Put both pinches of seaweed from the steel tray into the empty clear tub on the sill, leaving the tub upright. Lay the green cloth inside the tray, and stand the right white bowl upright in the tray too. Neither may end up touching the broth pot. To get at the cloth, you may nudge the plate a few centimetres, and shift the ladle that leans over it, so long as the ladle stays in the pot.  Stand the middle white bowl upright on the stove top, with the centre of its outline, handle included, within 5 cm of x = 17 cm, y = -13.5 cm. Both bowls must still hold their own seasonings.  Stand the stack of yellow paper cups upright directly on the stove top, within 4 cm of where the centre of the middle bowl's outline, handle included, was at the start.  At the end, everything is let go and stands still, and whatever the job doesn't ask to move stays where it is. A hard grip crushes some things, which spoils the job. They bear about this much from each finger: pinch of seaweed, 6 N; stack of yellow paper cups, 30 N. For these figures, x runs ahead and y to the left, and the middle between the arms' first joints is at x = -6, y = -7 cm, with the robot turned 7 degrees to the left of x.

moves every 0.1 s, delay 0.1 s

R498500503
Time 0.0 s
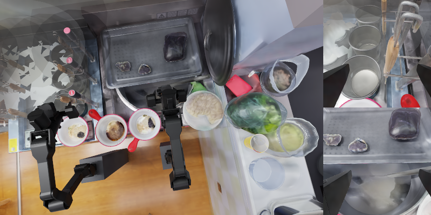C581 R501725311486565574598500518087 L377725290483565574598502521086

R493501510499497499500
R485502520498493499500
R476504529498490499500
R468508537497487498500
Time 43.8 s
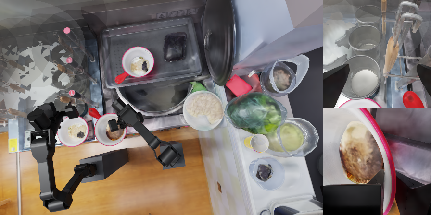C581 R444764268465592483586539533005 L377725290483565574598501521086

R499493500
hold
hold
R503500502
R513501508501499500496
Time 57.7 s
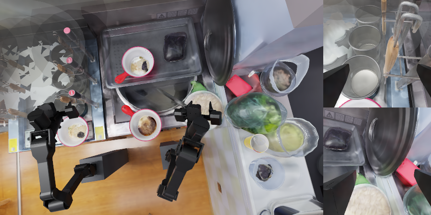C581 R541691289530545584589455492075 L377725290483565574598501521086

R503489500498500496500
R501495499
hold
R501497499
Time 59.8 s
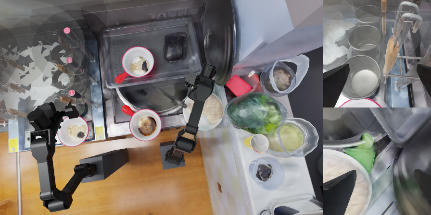C581 R554754328514593534540464584075 L377725290483565574598501521086

R501542507488488498500
R501525504493493499500
R501510501497498500500
R500502501
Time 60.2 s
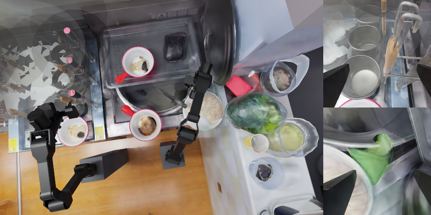C581 R554765329512596524529473592075 L377725290483565574598501521086

hold
hold
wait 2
R504513505
R511534514500501500500
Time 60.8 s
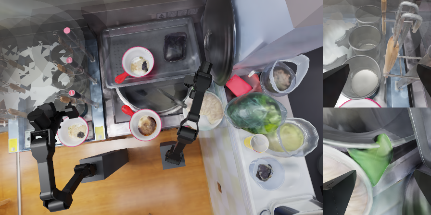C581 R554766330512596524529473592075 L377725290483565574598501521086

R513541515
R508525508
R502506502
hold
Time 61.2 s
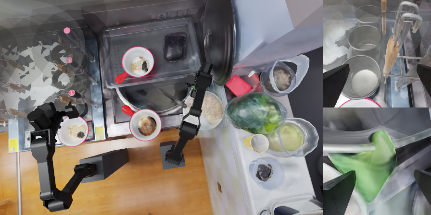C581 R558777334512596524530474592075 L377725290483565574598501521086

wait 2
R503499490
R508500472
R510500467
R505500481
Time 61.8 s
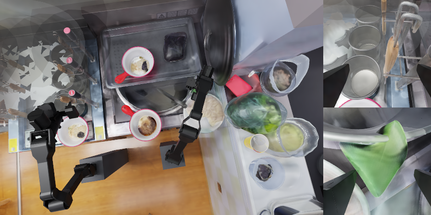C581 R560777327511596524530473592075 L377725290483565574598501521086

R500500496
hold
hold
hold
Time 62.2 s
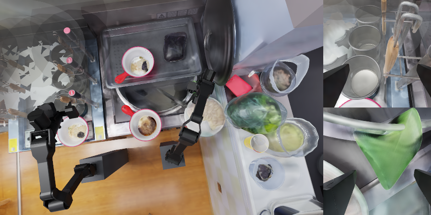C581 R560777324512596524530474592075 L377725290483565574598501521086

hold
R500506503
R500519509
R501525510
R499516506
R499505501
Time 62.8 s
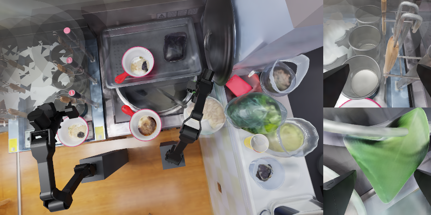C581 R560783327512596525530473592075 L377725290483565574598501521086

hold
hold
hold
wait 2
R500500500500501500469
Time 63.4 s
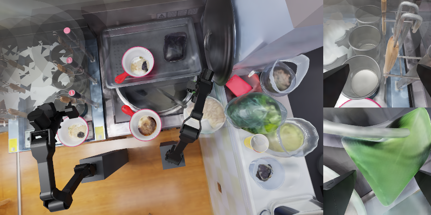C581 R560783327512596525530473592075 L377725290483565574598501521086

R500500500500501500469
R501500500500500500483
R500500500500500500495
R500500500500500500495
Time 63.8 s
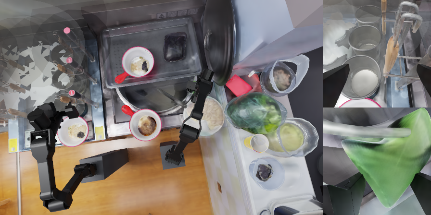C581 R560784327512596524531473591049 L377725290483565574598501521086

R500500501500500499495
R500489499500500500505
R500476499
R496459498
R492447497
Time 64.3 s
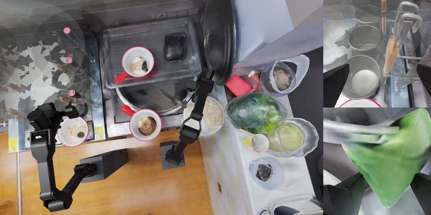C581 R560778327512596524531474591050 L377725290483565574598501521086

R485443496
R482444495
R484458496
R489469497
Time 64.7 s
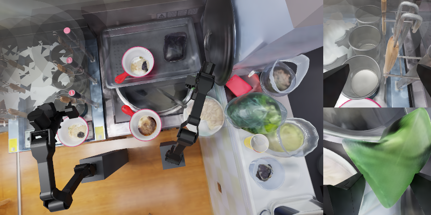C581 R554756326512596524530473592050 L377725290483565574598501521086

R495486498
R499495499
hold
hold
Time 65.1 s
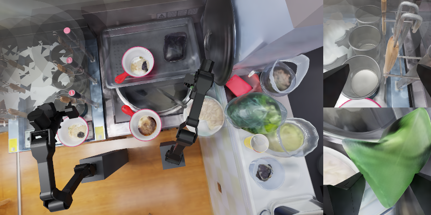C581 R552750325512596524530473591050 L377725290483565574598501521086

hold
R486501524505495499500
R447504573515485499500
R404507605522477500500
R406506585519480502500
R452503537509491502500
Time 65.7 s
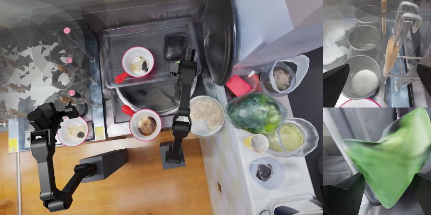C581 R529754353505589545511455589050 L377725290483565574598501521086

R493499509
R504500500
hold
hold
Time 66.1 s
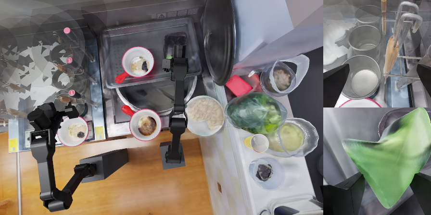C581 R522755359502587549508451587050 L377725290483565574598501521086

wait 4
R500512501497500500500
R500535501491500501500
R500542501489500501500
R499525500494499501500
